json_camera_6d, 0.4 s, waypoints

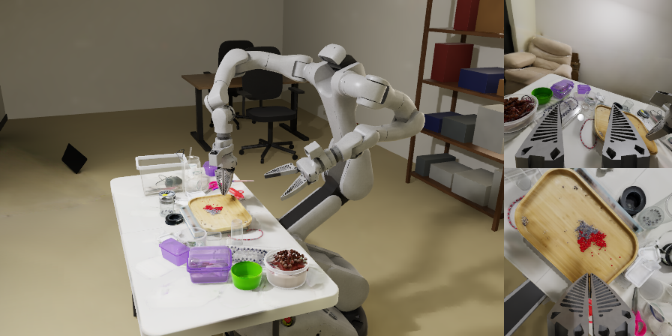R -117 102 1998, 0 94 34, -91 -14 39, 2. L 82 66 1679, -88 45 -15, -42 -57 71, 119. Camera 856, 0 -94 -34
{"right": {"position": [-0.117, 0.102, 1.998], "rotation": [-0.415, 0.311, -0.855, -0.910, -0.144, 0.389], "gripper": 0.002}, "left": {"position": [0.082, 0.066, 1.679], "rotation": [-0.234, -0.683, -0.692, -0.419, -0.571, 0.706], "gripper": 0.119}}

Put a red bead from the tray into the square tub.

{"right": {"position": [-0.123, 0.139, 1.846], "rotation": [-0.443, 0.023, -0.896, -0.886, -0.164, 0.434], "gripper": 0.000}, "left": {"position": [0.082, 0.066, 1.679], "rotation": [-0.234, -0.683, -0.692, -0.419, -0.571, 0.706], "gripper": 0.119}}
